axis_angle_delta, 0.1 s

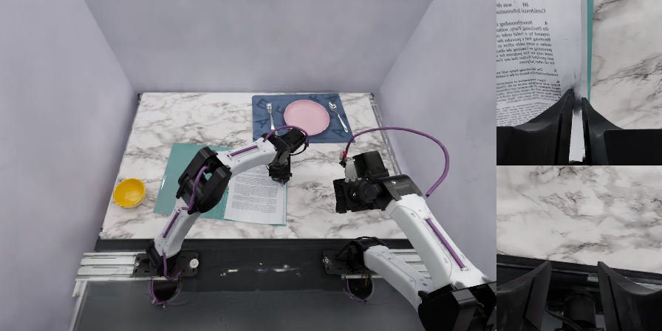R 157 -277 112, 33 5 -94, 14 -99 0, 51. L 290 -91 38, 19 -23 -96, -12 -97 21, 8. Camera -108 44 852, 49 -1 -87, -1 -100 0

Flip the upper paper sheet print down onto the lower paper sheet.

right position: 0.0 0.0 0.0; gripper: 5.2
left position: 0.2 -0.2 -0.3; rotation: 0.33 -0.75 0.58 1.8; gripper: 0.0
